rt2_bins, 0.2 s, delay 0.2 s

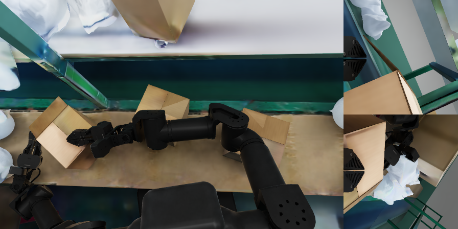R 350 375 209, 10 95 -30, 85 8 52, 2. L 445 547 127, 95 -32 2, -28 -87 -40, 3. Camera 150 -30 1043, 26 2 -96, -16 -99 -6

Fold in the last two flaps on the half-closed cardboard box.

0 128 128 128 128 128 128 248 129 125 131 128 126 126 248
